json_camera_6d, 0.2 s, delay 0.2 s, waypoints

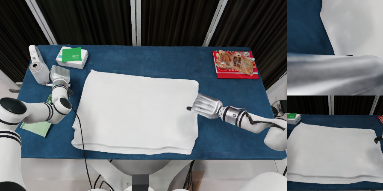R 242 73 867, -2 48 88, -91 -36 18, 66, tips -27 86 128, -38 139 141, -42 82 97, -58 80 90, -63 82 58. L -398 -50 970, -27 45 85, 3 -88 47, 13, tips 6 95 115, 22 108 140, 29 82 92, 42 78 76, 60 72 74. Camera 842, 1 -48 -88
{"right": {"position": [0.242, 0.073, 0.867], "rotation": [-0.404, 0.799, -0.446, -0.915, -0.361, 0.182], "gripper": 0.066, "thumb": [-0.027, 0.086, 0.128], "index": [-0.038, 0.139, 0.141], "middle": [-0.042, 0.082, 0.097], "ring": [-0.058, 0.080, 0.090], "little": [-0.063, 0.082, 0.058]}, "left": {"position": [-0.398, -0.050, 0.970], "rotation": [-0.962, -0.151, -0.227, 0.026, -0.880, 0.475], "gripper": 0.013, "thumb": [0.006, 0.095, 0.115], "index": [0.022, 0.108, 0.140], "middle": [0.029, 0.082, 0.092], "ring": [0.042, 0.078, 0.076], "little": [0.060, 0.072, 0.074]}}

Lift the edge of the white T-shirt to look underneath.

{"right": {"position": [0.240, 0.081, 0.887], "rotation": [-0.414, 0.797, -0.441, -0.910, -0.373, 0.181], "gripper": 0.063, "thumb": [-0.027, 0.086, 0.128], "index": [-0.038, 0.139, 0.141], "middle": [-0.042, 0.082, 0.097], "ring": [-0.058, 0.080, 0.090], "little": [-0.063, 0.082, 0.058]}, "left": {"position": [-0.400, -0.062, 0.915], "rotation": [-0.963, -0.146, -0.228, 0.018, -0.874, 0.485], "gripper": 0.000, "thumb": [0.006, 0.095, 0.115], "index": [0.022, 0.108, 0.140], "middle": [0.029, 0.082, 0.092], "ring": [0.042, 0.078, 0.076], "little": [0.060, 0.072, 0.074]}}
